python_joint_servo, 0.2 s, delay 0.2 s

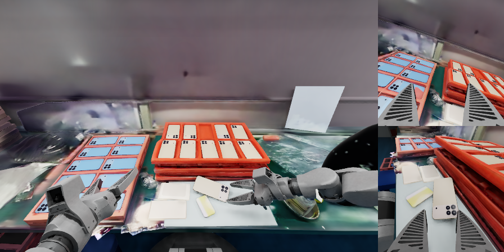R joints 25 -76 -150 -105 49 16 14, 288 -162 62, 34 68 -65, 92 -40 6, 72. L joints 140 -18 -10 -167 -16 31 -12, 218 264 260, 93 1 -36, 12 -95 30, 119. Base. Camera -118 26 676, 84 0 -54, 0 -100 0
right.servo_j([0.431, -1.332, -2.625, -1.839, 0.855, 0.287, 0.242])
right.gripper.move(0.072)
left.servo_j([2.442, -0.308, -0.170, -2.909, -0.279, 0.535, -0.201])
left.gripper.move(0.119)
base.move(0.000, 0.000, 0.000)

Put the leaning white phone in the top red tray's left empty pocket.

right.servo_j([0.381, -1.255, -2.608, -1.863, 0.746, 0.356, 0.045])
right.gripper.move(0.094)
